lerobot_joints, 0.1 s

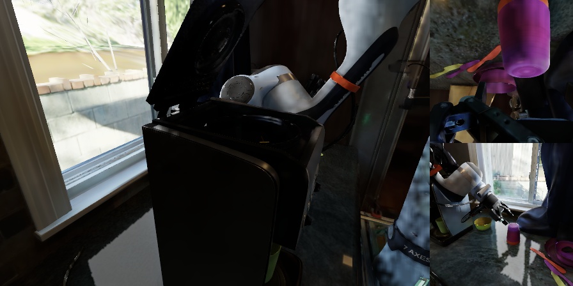R joints -19 -10 19 -148 -60 127 126, 435 -145 130, 9 -73 -67, 99 13 0, 88. Camera 240 538 446, 41 -83 -39, -90 -44 0
{"j1.pos": -18.7, "j2.pos": -9.8, "j3.pos": 19.3, "j4.pos": -148.3, "j5.pos": -60.3, "j6.pos": 127.1, "j7.pos": 125.7, "grip.pos": 100}

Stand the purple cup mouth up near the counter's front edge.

{"j1.pos": -18.4, "j2.pos": -8.0, "j3.pos": 19.6, "j4.pos": -147.1, "j5.pos": -61.8, "j6.pos": 125.8, "j7.pos": 127.8, "grip.pos": 100}
